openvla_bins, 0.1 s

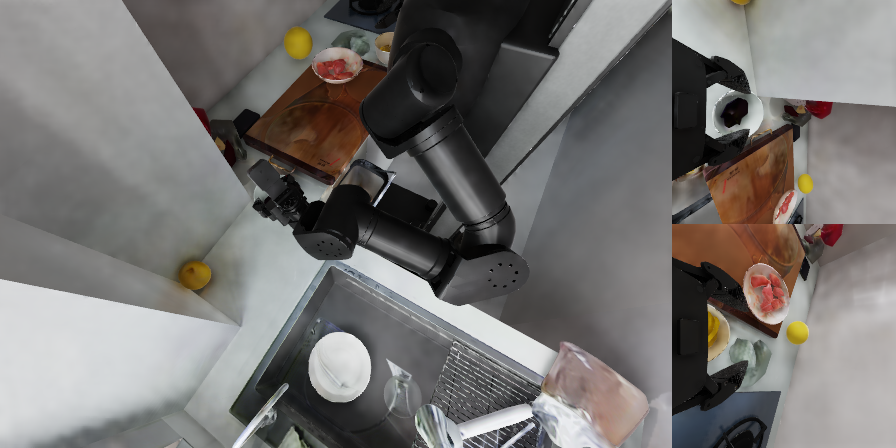R 145 -771 1010, -78 14 61, 14 -91 39, 92. L -180 -93 728, -49 -35 80, 72 -68 14, 69. Camera 948, -4 -42 -91

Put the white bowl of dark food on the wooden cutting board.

128 128 128 128 128 128 255 121 137 128 133 132 122 117
